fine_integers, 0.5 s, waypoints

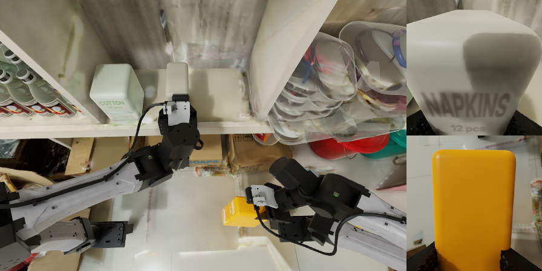R 61 -168 431, -22 53 -82, 96 -2 -27, 42. L 355 65 581, 98 3 -17, 3 -100 -5, 53. Camera 51 6 1038, 40 -2 -92, -3 -100 1
6104,-16809,43076,-18995,-17141,-2662,4248,35544,6454,58079,-23602,240,-19845,5315

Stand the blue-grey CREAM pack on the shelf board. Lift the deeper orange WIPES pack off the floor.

6080,-16803,43084,-18993,-17142,-2660,0,35740,5915,57647,-23865,237,-20146,1158
